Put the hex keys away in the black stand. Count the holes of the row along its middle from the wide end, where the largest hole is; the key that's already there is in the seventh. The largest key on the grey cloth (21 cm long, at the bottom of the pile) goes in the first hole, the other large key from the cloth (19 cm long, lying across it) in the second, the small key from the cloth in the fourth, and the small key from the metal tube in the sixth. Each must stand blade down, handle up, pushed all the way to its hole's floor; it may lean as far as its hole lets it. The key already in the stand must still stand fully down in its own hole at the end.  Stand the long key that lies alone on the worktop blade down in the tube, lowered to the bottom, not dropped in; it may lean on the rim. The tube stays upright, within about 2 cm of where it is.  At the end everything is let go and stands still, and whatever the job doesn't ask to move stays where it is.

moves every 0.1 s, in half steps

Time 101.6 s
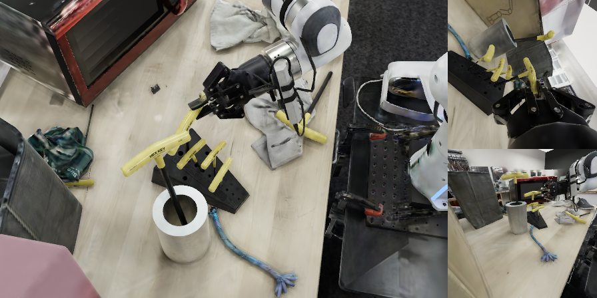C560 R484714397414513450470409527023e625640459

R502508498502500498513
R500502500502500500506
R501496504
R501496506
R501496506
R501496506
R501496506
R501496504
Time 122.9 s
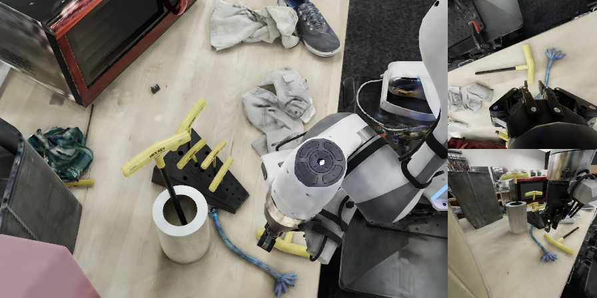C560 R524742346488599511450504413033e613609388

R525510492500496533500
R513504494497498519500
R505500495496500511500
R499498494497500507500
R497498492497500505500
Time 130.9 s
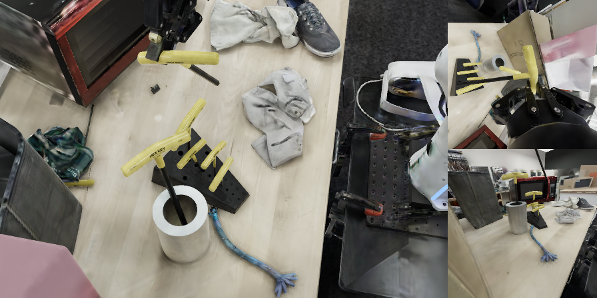C560 R473653381468549419458416465020e610610402

R384472547463504511490
R394508543467504506490
R403534539468504504490
R416562533468502502490
R428578527468500502490
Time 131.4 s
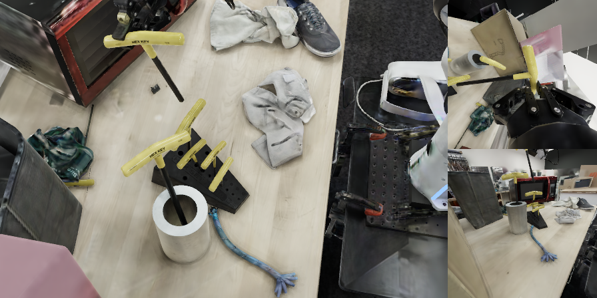C560 R460654388464520409464407494020e587617392

R439600523468500502490
R448616517469500499490
R461626511473498499490
R472630505475498498490
R478606502484498499490
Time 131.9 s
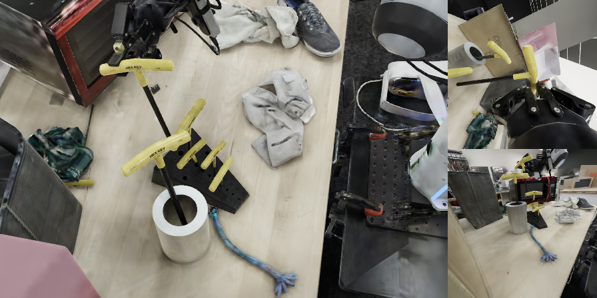C560 R454675390464500407467407513020e572628394

R482580501487500498490e456542516
R486544500493500497490e476524512
R488516500
R490502502
R490498500
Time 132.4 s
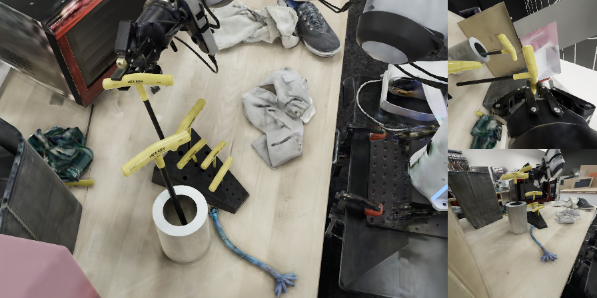C560 R454682391464495407468407517020e567633395

R490500500
R490500500
R490500500
R490500500
R490502502501500494490
R492504501
R492508501
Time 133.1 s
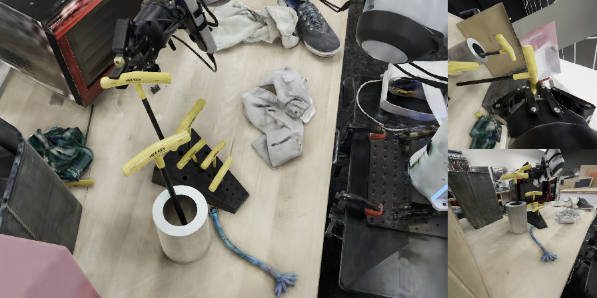C560 R453681390465495407467407517020e567633395

R496510501
R498508500
R500506500
hold
hold
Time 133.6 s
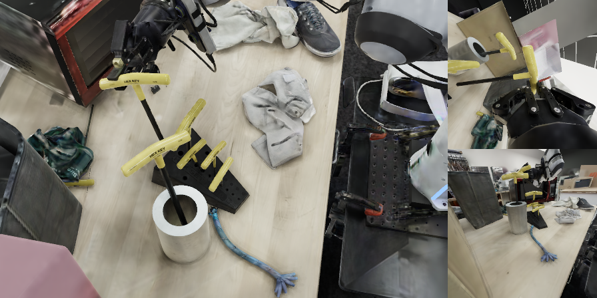C560 R452682391464496407466408517020e567633395

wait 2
R507510507
R512520512
R518536523502504500490
R526546530
R535552535500506502490
R539554536499506504490
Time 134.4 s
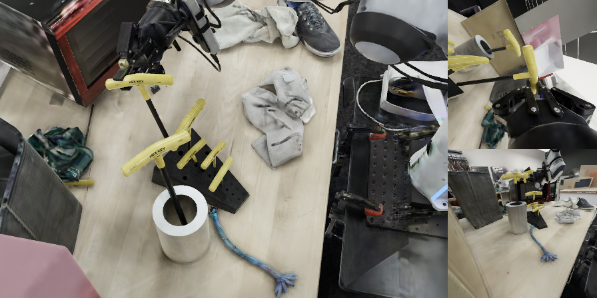C560 R454689396461498408464408517020e566634397

R540546530499504504490
R541538523499504506490
R533528513499500506490
R527520503499500506490
R522514498499498506490
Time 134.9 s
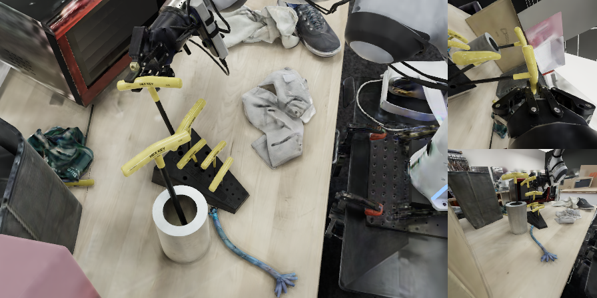C560 R456696400459499409463409518020e564636398

R519512495499498506490
R519508495499498506490
R519504495499498508490
R519500495497498509490
R519496495497498509490
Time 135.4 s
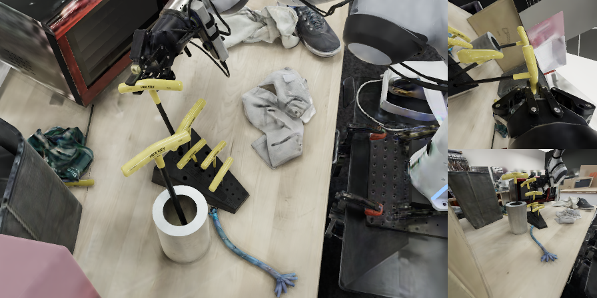C560 R457698400459499409463409518020e564636398

R517496495497498507490
R518496497497498507490
R516496497
R510496500
R506496501
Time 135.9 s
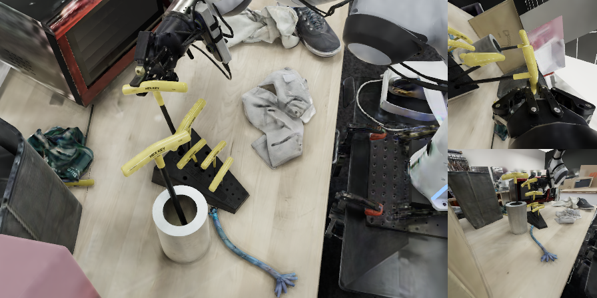C560 R459698399460497408466408518020e564636398

R502496502
R500496500
R498496500
R498496498
R498496498
R498496498
R498496498
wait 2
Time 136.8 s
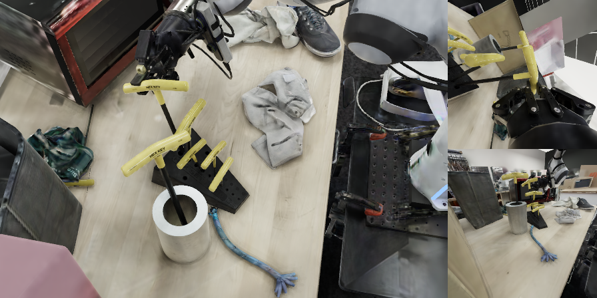C560 R459698399460497408466408518020e564636398

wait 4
R498504500
R498506500
R498508500
R498510500
R496512501
R494512501
R492512501
R492514501
R491516504
R489516504
R489518504
R489518504
R491518504504500501490
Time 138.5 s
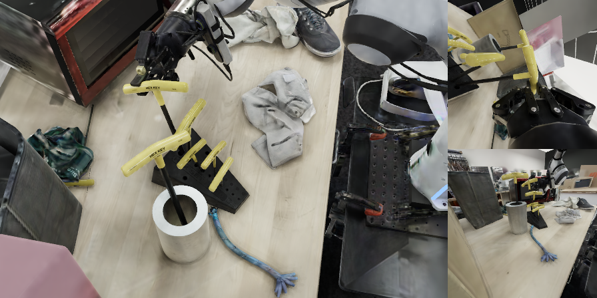C560 R459698400459496409466408519020e564637398

R494516501505500503490
R503514493510500508490
R510512488513500514490
R523510480515502518490
R532504474518502519490
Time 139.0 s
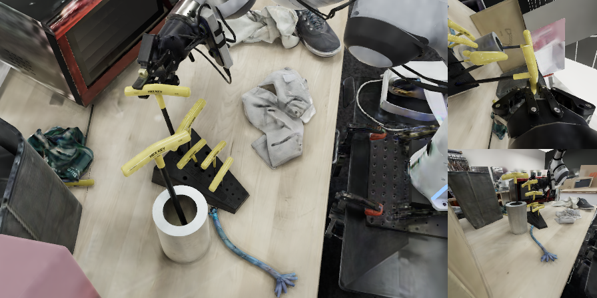C560 R460699398459497409472405516020e564636396

R538500471520502521490
R541498470520502521490
R533500478517500515490
R524502486512500510490
R515504491509498505490
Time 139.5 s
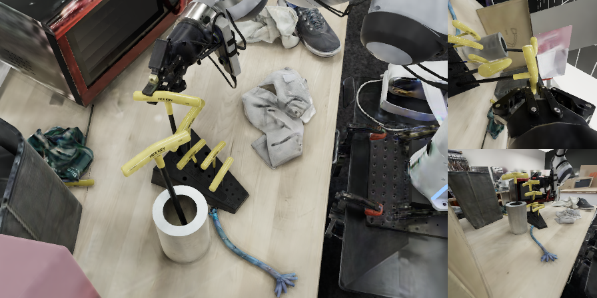C560 R465699394458500409481402509020e569631393

R511506496507498503490
R508506497507498503490
R508506497507498503490
R506504497506498501490
hold
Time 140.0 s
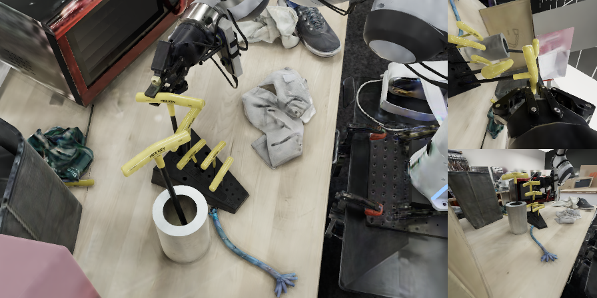C560 R466699394458501409482402507020e570630393

hold
hold
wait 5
R502510500
R504516497
R505524495500500502490
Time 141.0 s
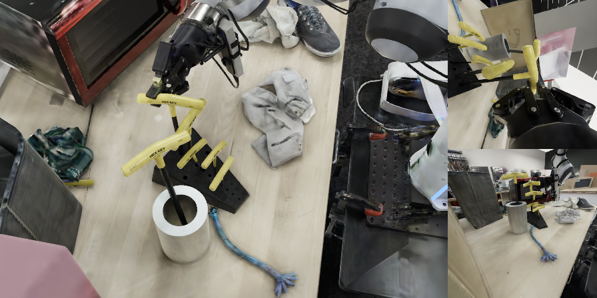C560 R466700394458502409482402506020e570630393

R505528493
R505530491501500504490
R505532491
R503530491
R501528494
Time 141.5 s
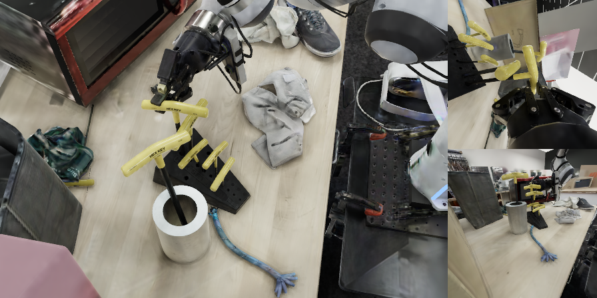C560 R468704393458503409484401504020e570630393

R497526494
R495524497
R496518499
R494512499
R494508501
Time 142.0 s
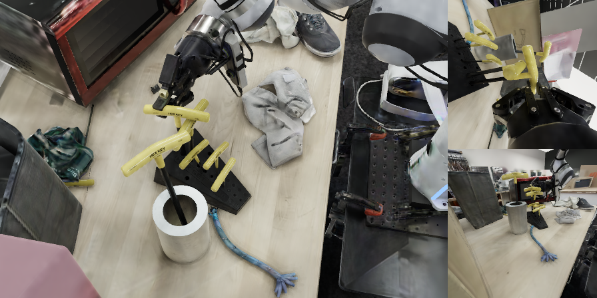C560 R468707392458503409484401504020e569631393

R494504501
R494504501
R494504501
R494504501
R494502499
R494502499
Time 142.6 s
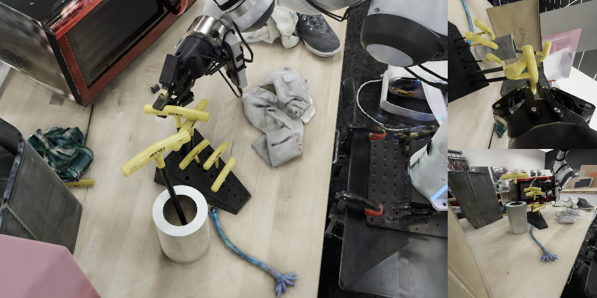C560 R468707392457503410484401505020e568631393

R493502497
R495502497
R496502499
hold
hold
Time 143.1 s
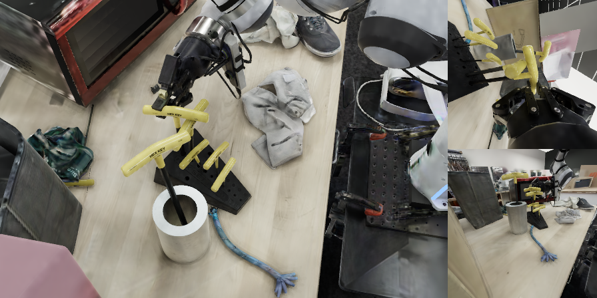C560 R468707392458501409484401506020e567632393

hold
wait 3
R498502500502500500514
R498502500502500500513
R498502500502500500513
R500500502502500500506
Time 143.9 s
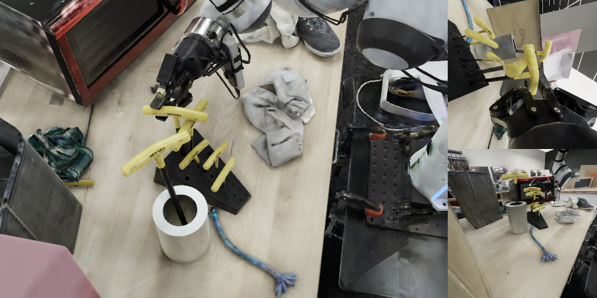C560 R467708392459502409484401505033e567633393

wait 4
R502496502
R502496502
R502496502
R508496513
R515496526
R526494546
R537492562
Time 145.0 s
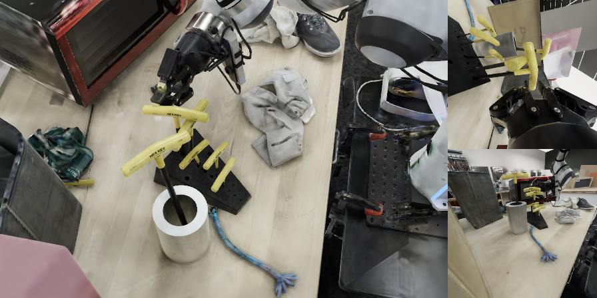C560 R468708397457503410484401504033e567633394

R542466566
R543442561
R536424544
R530414531498494498500
R525424516496494499500
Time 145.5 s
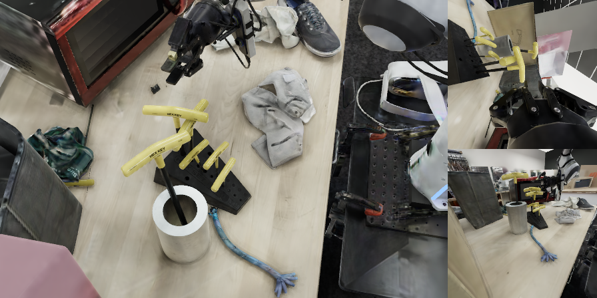C560 R473698408456503410485401504033e570630398

R521440506496494499500e535472516
R520466498497494496500e522482512
R515484495497494496500
R511494492497496496500
R508500490
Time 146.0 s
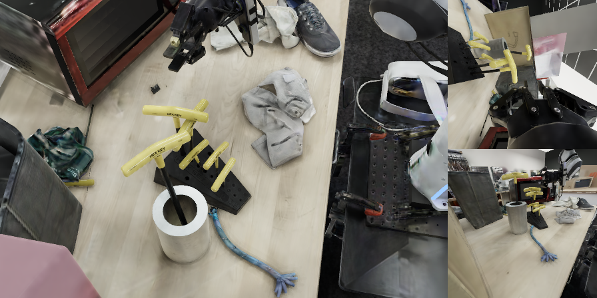C560 R474692410457503410485401504033e574627400

R508502490
R508500490
R507500493
R506498497
R504496499
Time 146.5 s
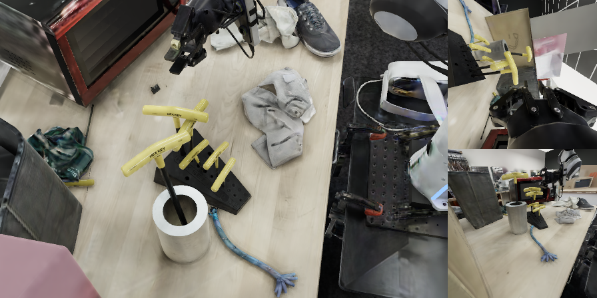C560 R475692409458503409484401504033e574627400

R504496499
R502496500
hold
hold
hold
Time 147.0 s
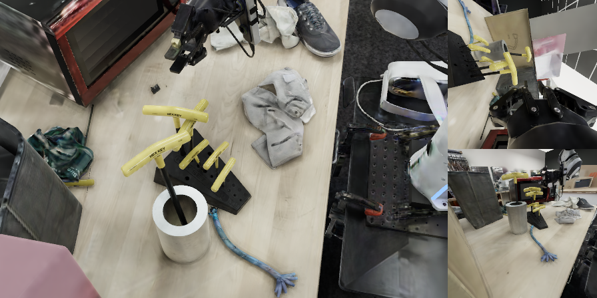C560 R475692409458503409484401505033e574626400

hold
hold
hold
hold
hold
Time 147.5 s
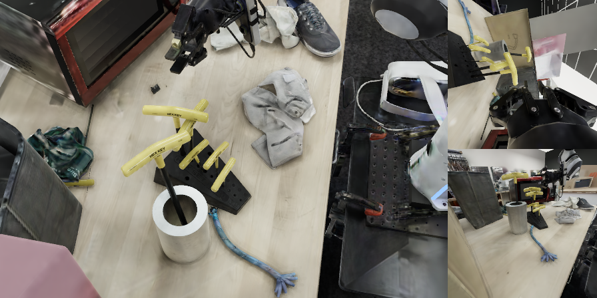C560 R475692409458503409484401505033e574626400

hold
hold
hold
hold
hold
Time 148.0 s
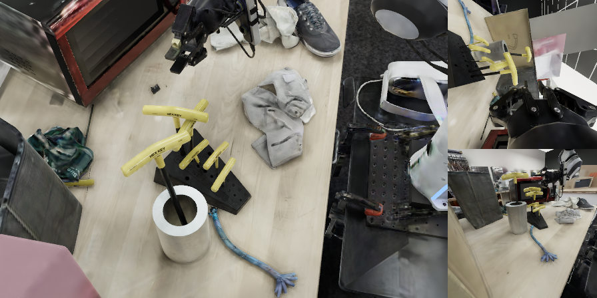C560 R475692409458502409484401505033e574626400

done
